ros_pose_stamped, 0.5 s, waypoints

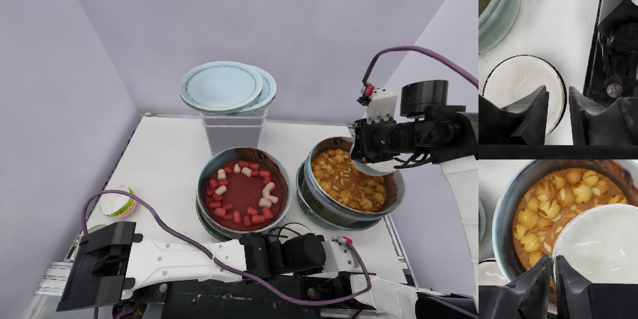R 300 -303 317, 63 7 -77, 20 -98 8, 3. L 79 -203 135, 16 -80 -58, -99 -16 -5, 20. Camera -12 0 711, 58 1 -81, 3 -100 1
right_pose: {position: {x: 0.2996, y: -0.3028, z: 0.3169}, orientation: {x: 0.935, y: 0.107, z: 0.338, w: 0.003}}
right_gripper: {position: 0.0032}
left_pose: {position: {x: 0.0794, y: -0.2027, z: 0.1352}, orientation: {x: 0.669, y: -0.585, z: 0.364, w: 0.278}}
left_gripper: {position: 0.0199}

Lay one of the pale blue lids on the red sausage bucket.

right_gripper: {position: 0.0000}
left_pose: {position: {x: 0.1531, y: -0.1392, z: 0.2692}, orientation: {x: 0.548, y: -0.652, z: 0.499, w: 0.158}}
left_gripper: {position: 0.0525}
